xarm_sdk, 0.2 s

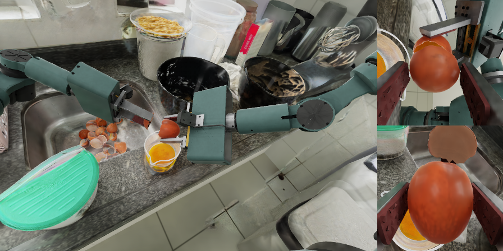R 526 -138 160, 53 62 -58, 84 -44 30, 46. L 558 -93 173, -61 -76 -23, -35 0 94, 40. Base. Head -26 54. Camera 301 -23 493, 51 -38 -77, -41 -90 18
right.set_servo_cartesian([526.0, -138.4, 159.6, 152.7, -49.1, 83.7])
right.set_gripper_position(451)
left.set_servo_cartesian([557.9, -93.4, 173.5, 103.5, -15.6, -42.2])
left.set_gripper_position(394)
base.move(0.0, 0.0, 0.0)
head.move(-25.7, 54.4)

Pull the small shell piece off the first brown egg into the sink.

right.set_servo_cartesian([527.8, -138.8, 150.9, 156.1, -45.6, 91.2])
right.set_gripper_position(428)
left.set_servo_cartesian([573.1, -75.4, 170.1, 107.6, -15.2, -42.5])
left.set_gripper_position(370)
head.move(-25.7, 54.3)
